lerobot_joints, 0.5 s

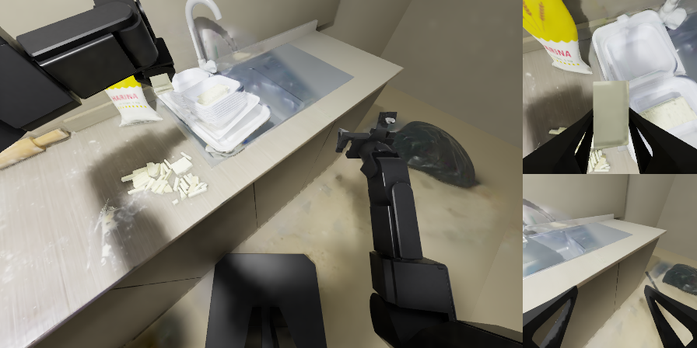R joints -1 9 -5 -106 -10 2 33, 587 -268 82, 96 -1 -26, -1 -100 0, 99. L joints 74 -40 -75 86 64 72 -78, 679 309 187, 38 20 -90, 46 -89 0, 47. Torso joints 14. Base. Camera 218 25 461, 50 0 -87, 0 -100 0
{"right_j1.pos": -1.4, "right_j2.pos": 9.3, "right_j3.pos": -4.8, "right_j4.pos": -105.9, "right_j5.pos": -10.0, "right_j6.pos": 1.8, "right_j7.pos": 33.1, "right_grip.pos": 99, "left_j1.pos": 73.8, "left_j2.pos": -39.5, "left_j3.pos": -74.5, "left_j4.pos": 86.1, "left_j5.pos": 64.3, "left_j6.pos": 71.7, "left_j7.pos": -78.3, "left_grip.pos": 47, "t1.pos": 13.7, "forward.pos": 0.0, "left.pos": 0.0, "turn_left.pos": 0.0}

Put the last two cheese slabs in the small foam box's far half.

{"right_j1.pos": -1.4, "right_j2.pos": 9.3, "right_j3.pos": -4.8, "right_j4.pos": -105.9, "right_j5.pos": -10.0, "right_j6.pos": 1.8, "right_j7.pos": 33.1, "right_grip.pos": 99, "left_j1.pos": 73.8, "left_j2.pos": -39.5, "left_j3.pos": -74.5, "left_j4.pos": 86.2, "left_j5.pos": 64.3, "left_j6.pos": 71.7, "left_j7.pos": -78.3, "left_grip.pos": 42, "t1.pos": 13.7, "forward.pos": 15.3, "left.pos": -18.3, "turn_left.pos": -0.4}
